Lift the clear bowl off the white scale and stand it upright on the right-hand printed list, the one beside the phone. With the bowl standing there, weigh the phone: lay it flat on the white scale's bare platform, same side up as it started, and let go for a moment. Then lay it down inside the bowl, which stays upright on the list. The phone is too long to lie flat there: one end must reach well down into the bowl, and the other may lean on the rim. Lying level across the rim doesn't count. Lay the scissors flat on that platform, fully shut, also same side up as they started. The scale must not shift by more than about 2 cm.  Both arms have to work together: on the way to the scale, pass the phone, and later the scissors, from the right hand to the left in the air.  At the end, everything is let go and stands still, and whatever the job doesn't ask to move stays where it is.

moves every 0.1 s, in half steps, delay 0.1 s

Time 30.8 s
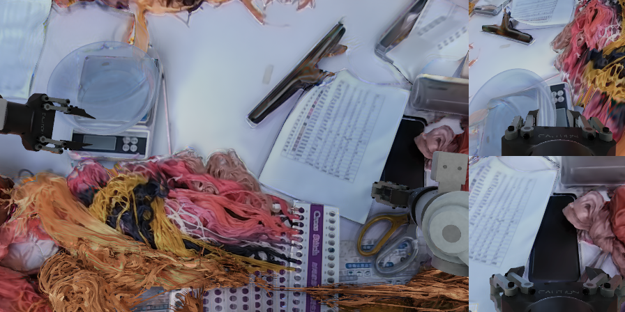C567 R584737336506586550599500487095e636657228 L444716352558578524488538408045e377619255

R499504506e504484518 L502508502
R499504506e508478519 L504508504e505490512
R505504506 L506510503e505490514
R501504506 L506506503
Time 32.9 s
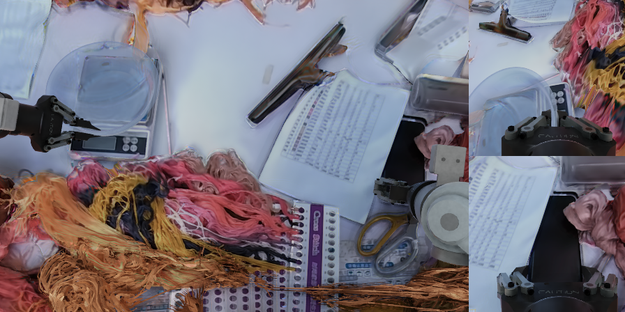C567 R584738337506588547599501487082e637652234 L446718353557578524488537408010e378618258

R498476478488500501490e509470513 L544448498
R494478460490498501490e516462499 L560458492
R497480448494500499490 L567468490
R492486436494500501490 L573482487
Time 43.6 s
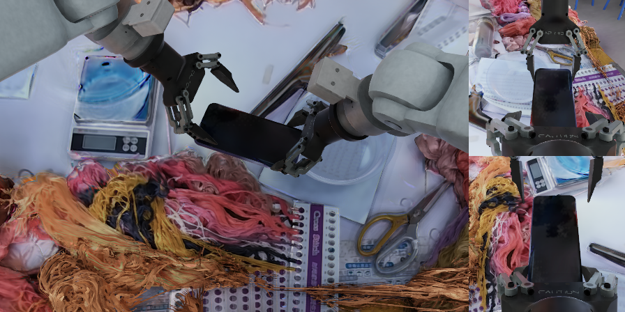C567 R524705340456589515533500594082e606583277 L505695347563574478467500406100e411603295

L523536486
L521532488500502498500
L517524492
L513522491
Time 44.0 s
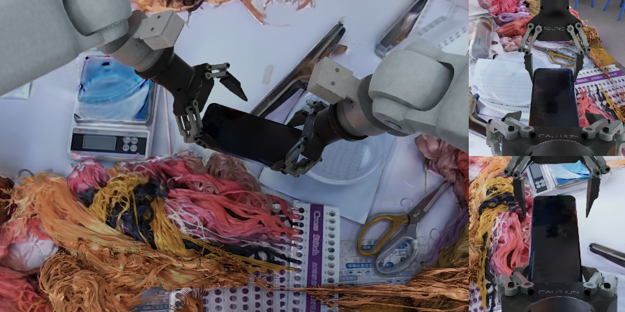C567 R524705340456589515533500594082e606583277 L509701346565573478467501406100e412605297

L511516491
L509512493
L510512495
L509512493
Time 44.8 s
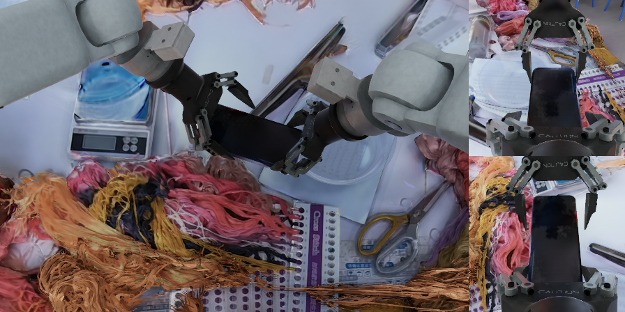C567 R524705340456589515533500594082e606583277 L512705344565573478466501406100e414607298

L504506496498500500460
L502506498500500500460
L502504498500500500460
L502504498500500500460
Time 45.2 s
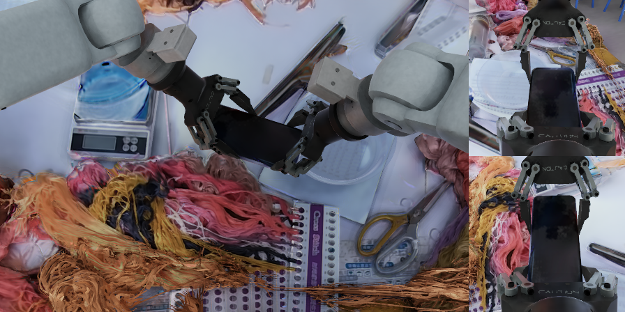C567 R524705340456589515533500594082e606583277 L512705344565573477466501406082e414608298

L500504498500500500460
L500502498500500500460
hold
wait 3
R500500500500500500520
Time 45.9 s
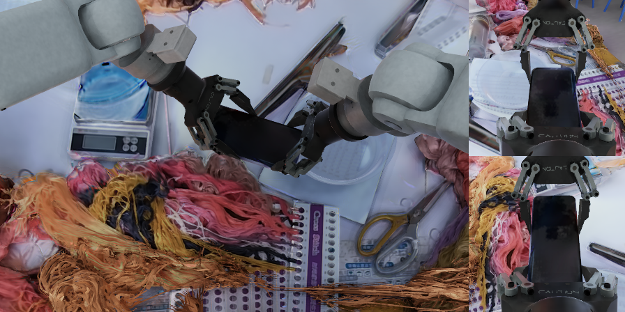C567 R524705340456589515533500594082e606583277 L512705344565573478467501406082e414608298

R500500500500500500520
R500500500500500500518
R502502500500500498506 L502496502
L502496502
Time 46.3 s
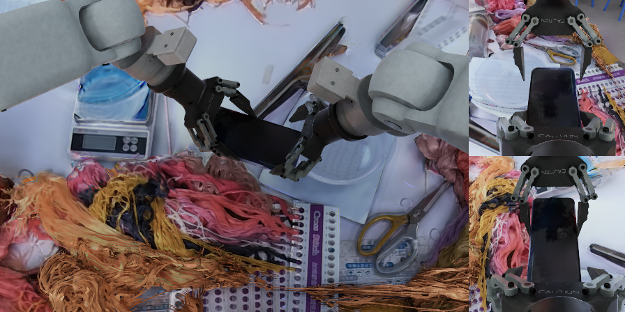C567 R524705340456588515534501594100e606583277 L512706343565573477466501406082e414608298

L500496502
hold
R517484492500502500500 L483498508
R535468487500504500500 L465498515500500502490
R543470482500516500460 L446504527500496504490
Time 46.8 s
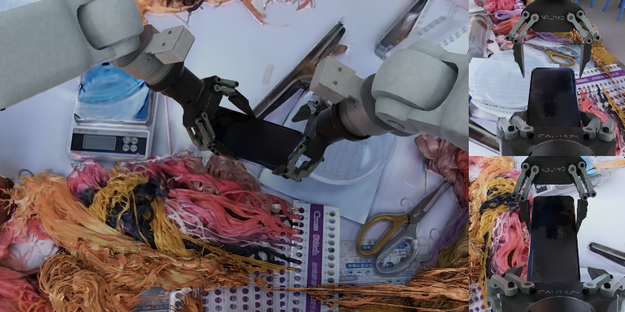C567 R526703339456589516534501594101e608582276 L510706344565573477466500406082e413608298

R538480476500524500460 L439506532502492504490
R529494469498532500460 L433510538502486504490
R523502470498536500476 L435512540500482502490
R519506466498536500488 L438512542500480500490
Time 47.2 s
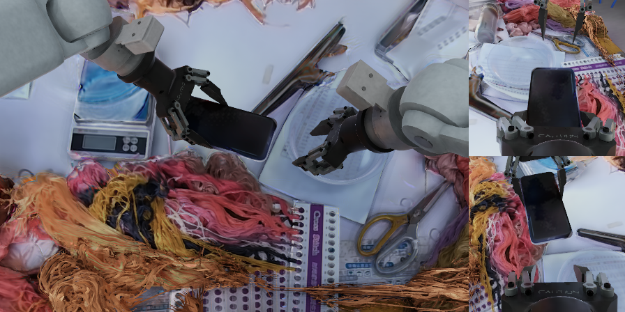C567 R534700336460589524553500585057e615579268 L499707350565574482473500404082e410608296

R517506468498536500495e512490479 L438516542500478500490
R517506470498536500500e506488483 L438518542500478500490
R521506472500536498500 L439516540500478500490
R521506470500536500500 L437516540500478500490
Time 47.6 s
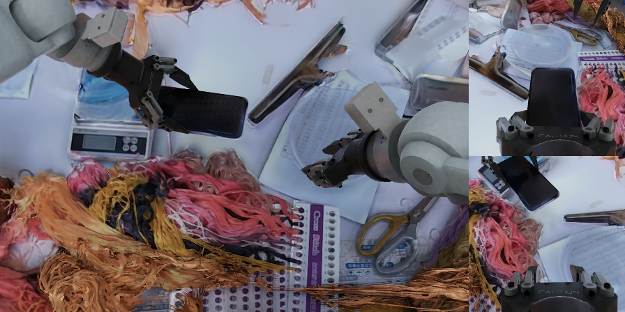C567 R538701332469589534574500567049e619578264 L487709359567574492487501401082e405610292

R517506470498536500500 L437516540498478500490
R517506470498538500500 L436518542498478502490
R517506472500536500500 L436516542500478502490
R519508470498536500500 L436516542500478500490
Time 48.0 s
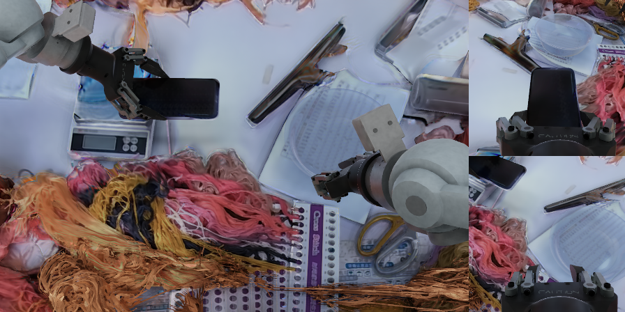C567 R543701327480589541590500544049e621579262 L475712367567574501502500400082e402612290

R519510470498536500500 L437516540500478500490
R519514472498536500500e509526507 L438516542500480502490
R521520468496536500500e509532511 L438516542500480500490
R523526468494538501500 L439526536500484500490e500530500
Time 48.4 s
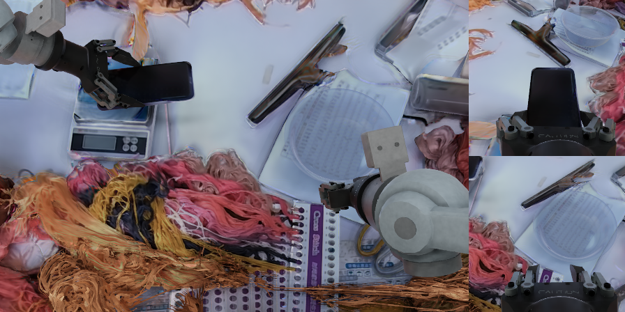C567 R548703323492589545598500518049e622581263 L463715375566574511516500401082e401615289

R525530470494538501500 L441534532500490500490
R525532470494536501500 L446538527
R527532469494536501500e515552511 L452540527
R527530469494538501500e521562506 L468540519
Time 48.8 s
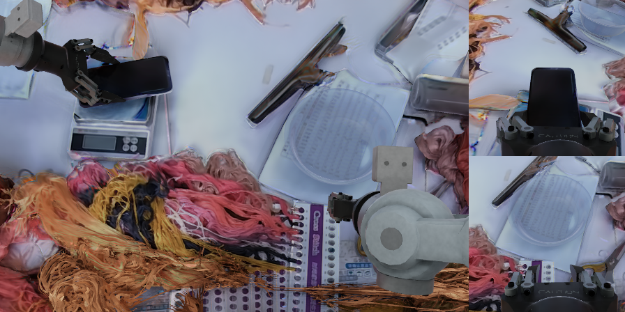C567 R554708318504590543599500490049e622587266 L453722380566574514522499402082e403622291

R525534468494538503500 L477538514
R525532470494538503500 L489528507
R529532469494538503500e520560498 L494524503
R528530473494538503500e525570492 L498512502500500500519
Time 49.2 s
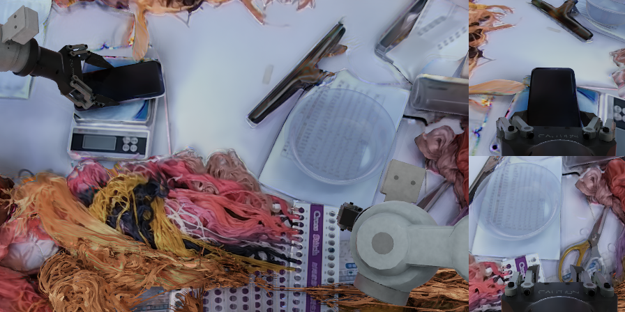C567 R560714312515592537593500463049e624597267 L449728382565574515522500402082e407628293

R525532472494536505500 L500506500500500500519
R514520483496522502500 L500502500500500500517
R514516483496518500500e513540491 L494498497500500500506e502486504
R517516484498522502500e515546487 L489492495e500480502
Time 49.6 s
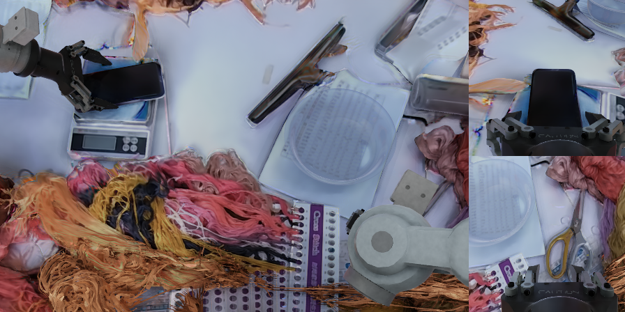C567 R565719308520593531583500444049e627606266 L449729383566574515523500403100e407628294

R514520483496522502500 L486494495
R513514487498516500500 L491496495
R505508493498508500500e507524491 L491498495
R505508491498506502500e511528487 L491498495
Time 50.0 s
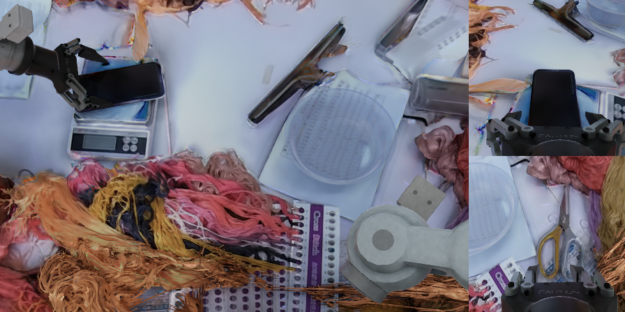C567 R567721306523593527575500434049e629612265 L447727383566574515523500403100e407626294

R505510491498508502500 L491498493
R507508489498510500500 L489496495
R507508491498510500500 L489496495
R505508491498508500500e507522491 L489498495
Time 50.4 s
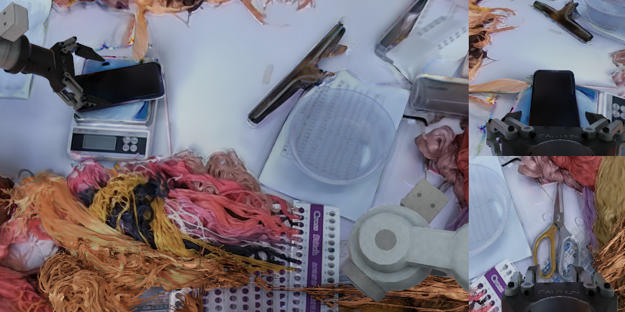C567 R569722305524594525572500430049e630615263 L446725383566574515523500403100e406625293

R505508491498508500500e509524489 L489498493
R503508492 L491500493e500488502
R502504496 L495502494e502490504
L498506496
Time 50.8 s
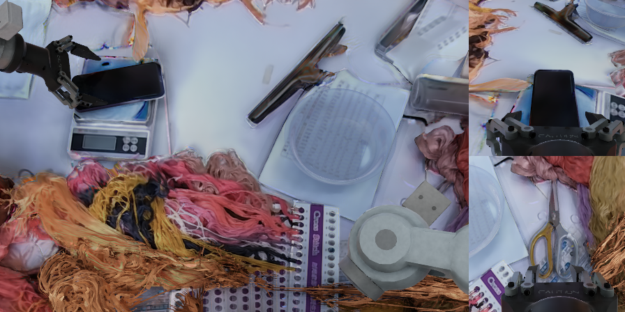C567 R569723304525594524569500428049e631618263 L445724382566574515523500403100e406624293

L502506498
L500504498
L500506496
L500506496
L500504496
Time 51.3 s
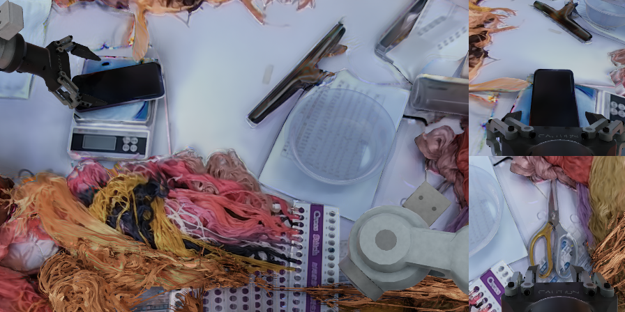C567 R569723304525594524569500427049e631618262 L445724382566574515523500403100e406623293

hold
hold
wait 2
R509510509 L506510501
R520522518 L516520502
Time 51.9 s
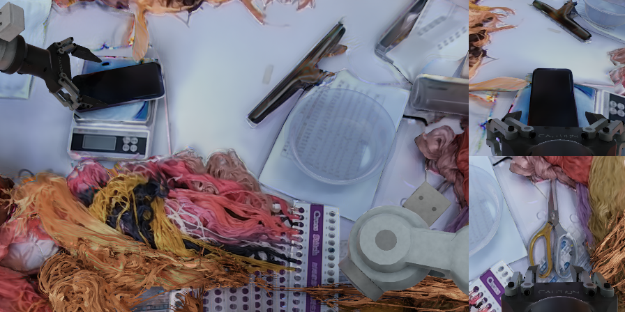C567 R570724304525594523569500427049e631618262 L445725382566574515522500403100e407624294

R529532527 L522524502
R528536525 L523518506
R522526518e509522485 L513510507
R515524513e507524487 L508502503500500500460
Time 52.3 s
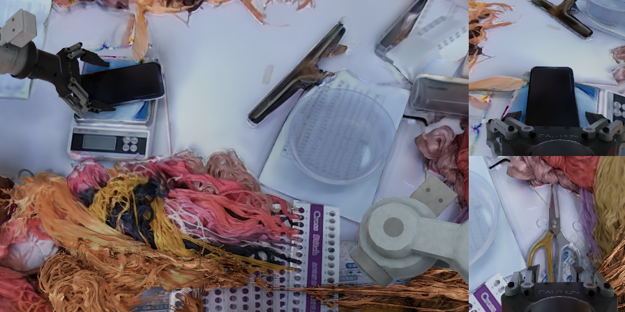C567 R574729309525594524569500427049e632620261 L448729382565574515522500402100e408626295

R511524511 L502498504500500500460
R511522511 L502498502500500500460
R507518507 L502498502500500500460
R504518504 L502498502500500500460
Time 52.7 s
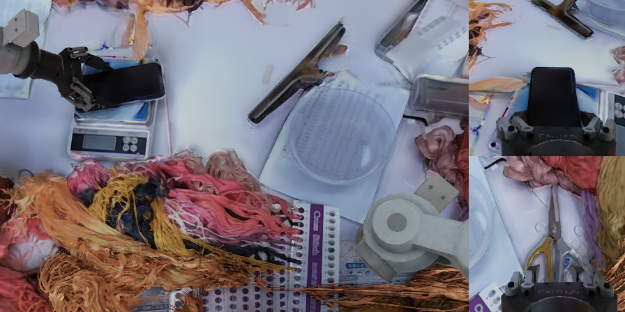C567 R577733311525594524568500427049e633624260 L449730382565574515522500402082e409626295

R502516504 L500498502500500500460e507490505
R502512502 Le509490507
R500508502e503512494
R500508500e503512494
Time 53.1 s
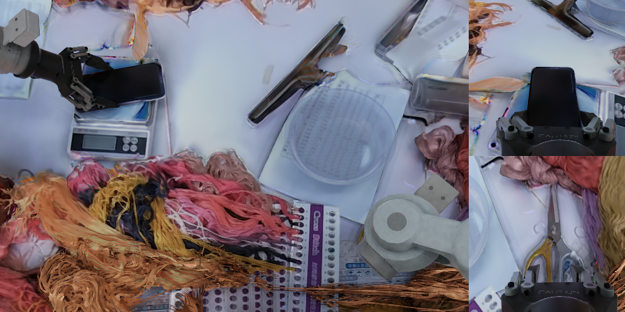C567 R578736312525594524568500427049e633625260 L449730382565574514522500402083e410625296

R500510500
R502510502
R500508504
R498506502
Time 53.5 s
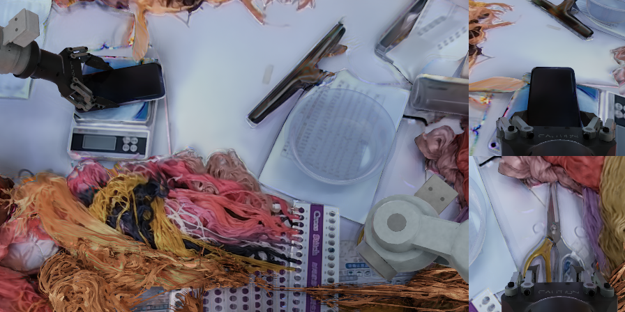C567 R578737312525594523568500427049e633627259 L449730382565574514522500402083e410625296

R496504500
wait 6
R500502500
R500504500
R500504500
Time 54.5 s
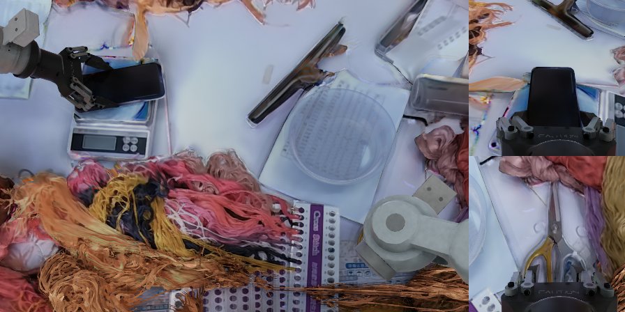C567 R578738312525594523569500427049e632627259 L449730382565574514522500402083e410625296

R500504500
R500500500
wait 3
R500500500500500500460
R500500500500500500460
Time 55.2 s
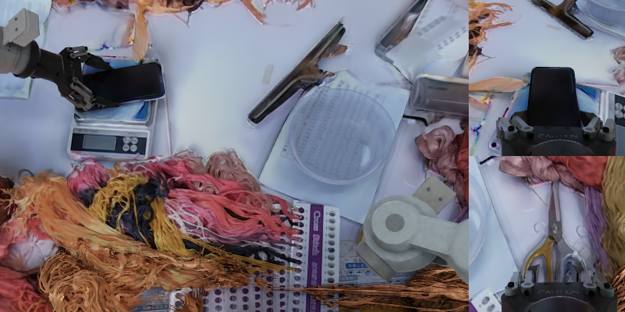C567 R578738312525594523569500427044e632627259 L449730382565574514522500402083e410625296

R498500500500500500461
R498502500500500500468
R498502500500500500468
R498502500500500500469
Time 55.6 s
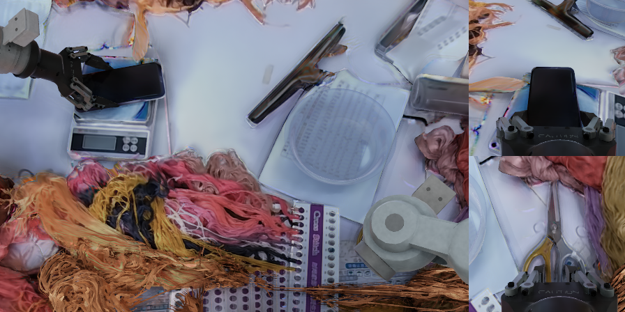C567 R578738312525594523569500427033e632627259 L449730382565574514522500402083e410624296

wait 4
R496496498498500502490 L506482499
R493492495498500504490 L512462499
R491486491497500506490 L525452492
R489480489497500506490 L537456483
R483474490497498506490 L554464477
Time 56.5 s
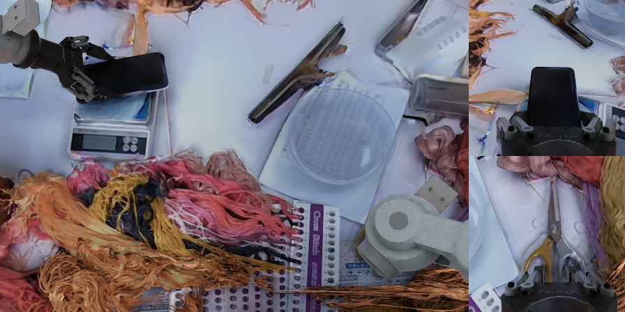C567 R577737310523595521569500427033e633627258 L452721383565574516523501403083e408618295

R479474486497498506490 L560472474
R476474484497500506490e507504487 L563484470496502504490
R474476482497500506490e507508489 L563490470497504508490
R472480479499500506490 L569494467497506510490
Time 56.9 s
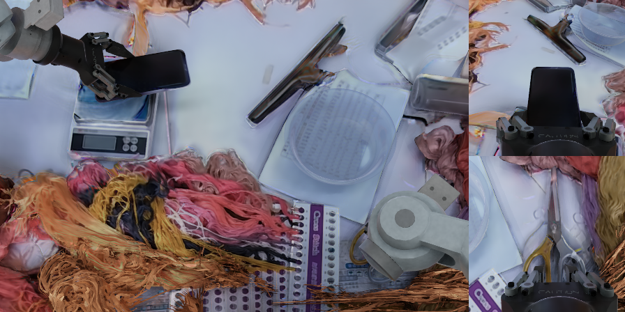C567 R573733306518597518569500428033e634626257 L463715380563576515523501403083e406609293

R472480477498500504490 L571496467495506513490
R472480475496500504490 L569498467495504513490
R470480477 L569496469497504512490e515480507
R470478481498500504490 L567498466497506512490
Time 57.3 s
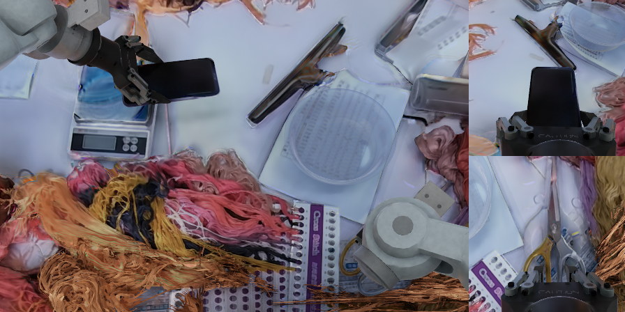C567 R567731300515598515569500428033e634627256 L477714375557581512521500402083e409603294

R468478479 L571494469497506510490
R474474484 L570494471497504510490
R476474484502496502490e498504500 L570494471497504510490
R489468493504492500490e504498496 L570494471497504512490
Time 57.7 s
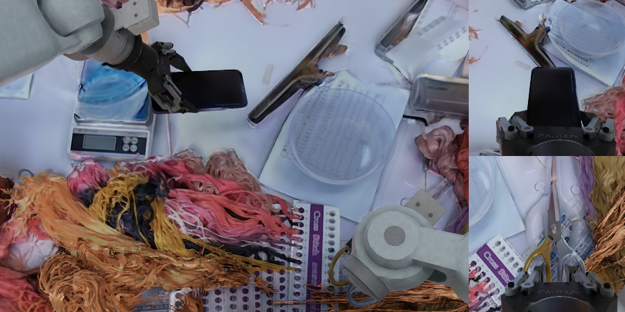C567 R562727296514598514569500428033e634626258 L490713370550586510518500402083e414599297

R497466494504490498490 L570494471497504512490
R511460505507486493490 L570494471497504510490
R517454512511484493490 L568494472497504510490
R523452514511482493490 L566494474499504512490
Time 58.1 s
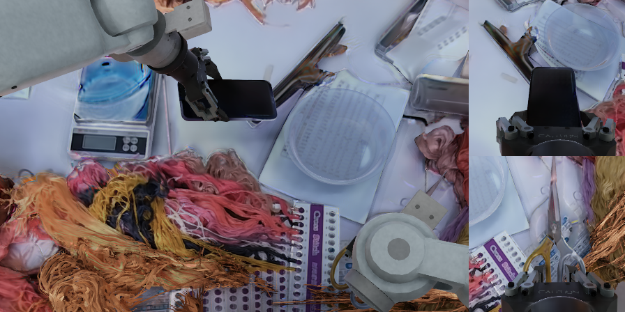C567 R562721295515597518575500434033e635624256 L503712365543590507517500401083e422595300

R523450514509482493490 L566494474499504512490
R524450518509480493490e516454474 L568494474497504512490
R524450520510480495490e517452468 L566494476497504512490
R524448520508480497490 L567500482501504508490
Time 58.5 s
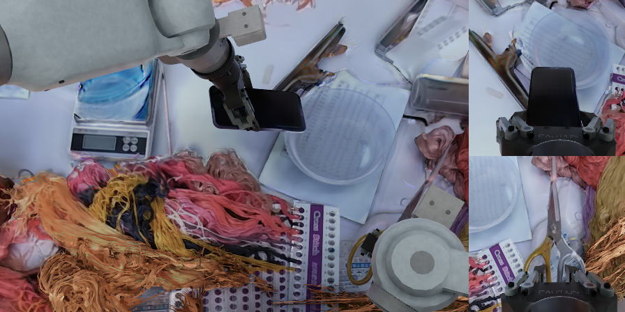C567 R567712298517595526584500445033e638618251 L517711360535594505514499401083e433593304

R522448518506478497490 L565506486500502504490e567486512
R520446520508478497490 L565516486e569492512
R518448522508480499490 L558516493
R512464517506488499490 L532512499
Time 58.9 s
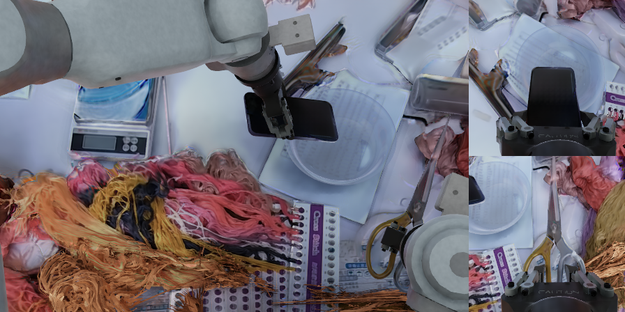C567 R572703300514594531591500460033e642612242 L531712357533594504513500401082e446591306

R509472515504492500490 L530512495
R507474511504490500490e506480477 L532512497
R509472515504492502490e506480475 L535512493e539502504
R509476511504492500490 L524510496e534498501
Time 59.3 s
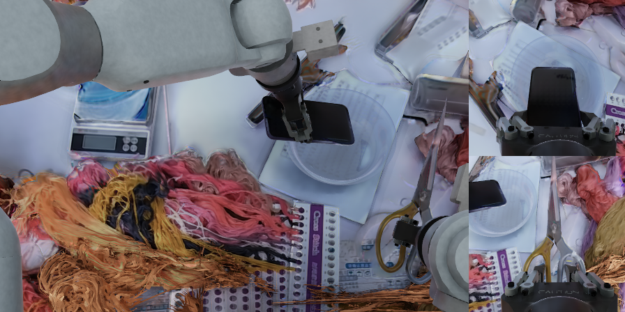C567 R573698302511594533594500467033e644610237 L538714356533594504513500401082e452593308

R507484509 L510506501
R503488508502496500490 L508504503
R503486506 L510504501
R505484510504498500490 L512506497
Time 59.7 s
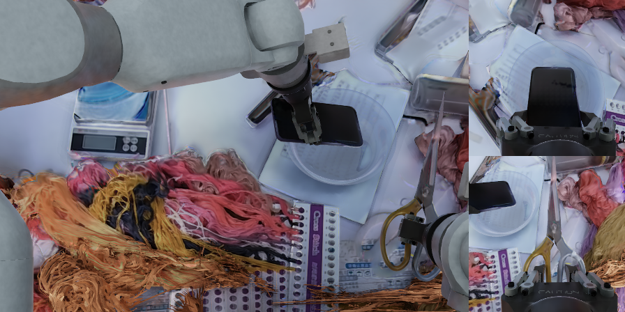C567 R574696303510594534596500471033e645609234 L541714356533594504513500401082e456592308

R505486510 L510508497
R503488508502496500490 L508506497
R503488508e501484492 L508506497
R503486510e501482492 L510506497
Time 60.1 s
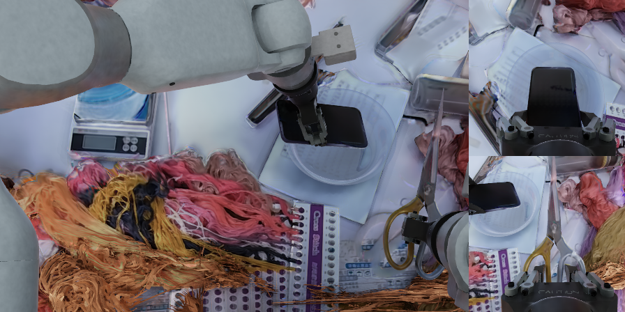C567 R575695303509593534596500473033e645608233 L543715355533594504513500401082e457593308

R505488510504498500490 L508506497
R503490508 L502504498
R502494504
R500494504 L498504498e508496499
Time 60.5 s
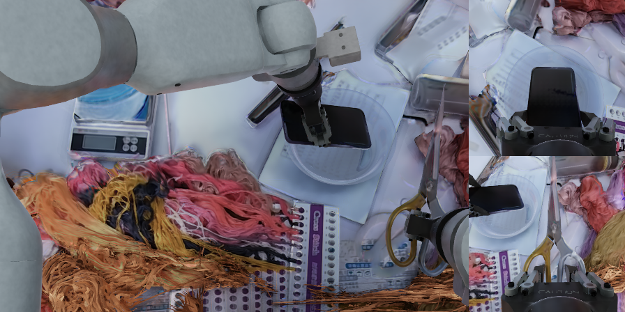C567 R575694304509593535596501474033e645607232 L545715355533594504513500401082e459594308

R500494504 L498504498e508496499
R500494504
R500496504
R500496502
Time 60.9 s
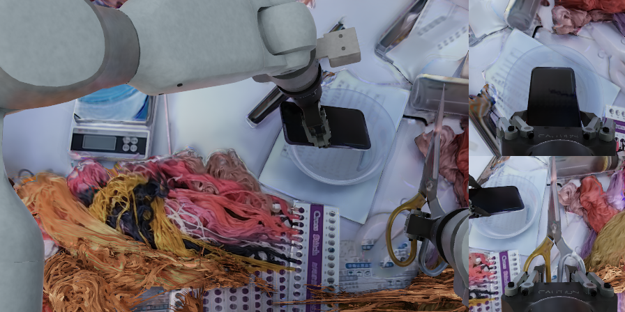C567 R575693304509593536597501474033e645607231 L545716355533594504513500401082e459593308

hold
hold
hold
hold
hold
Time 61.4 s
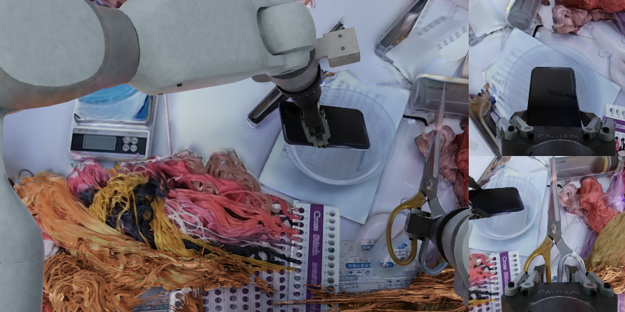C567 R575693304509593536597501474033e645607231 L544716355532595504513500401082e460594308

hold
L506520499
L510536499
L506536497500500502490
L502528502
L502524504
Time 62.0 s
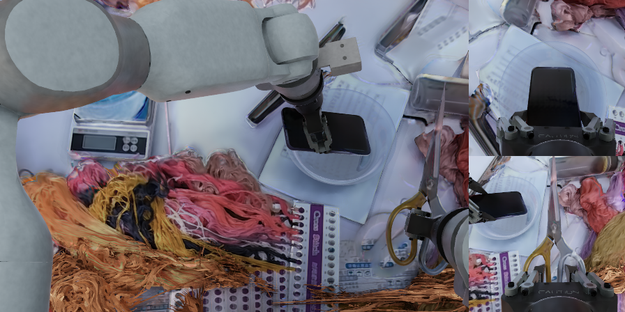C567 R575693304509593536596501474033e645607231 L546721355532595504513500401082e461597309

L500528500
L500522502
L500516502
L500514502
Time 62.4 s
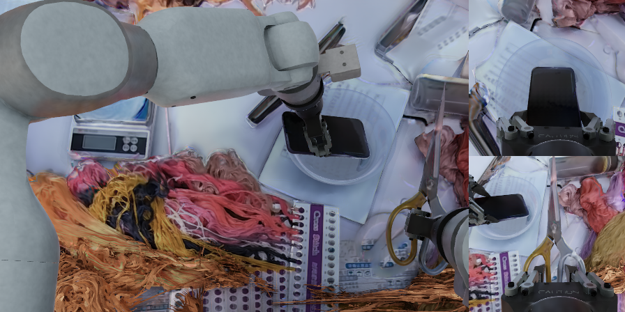C567 R575693304509593536596501474033e645607231 L546725355532595504513500401082e463600310

L498514502
L498514500e494520505
L498512500e494520505
L500512500
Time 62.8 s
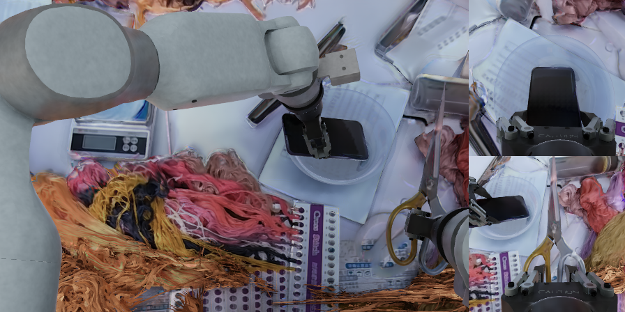C567 R575693304509593536596501474033e645607231 L546727355532595504513500401082e463602310

L498508504
L498504502
hold
hold
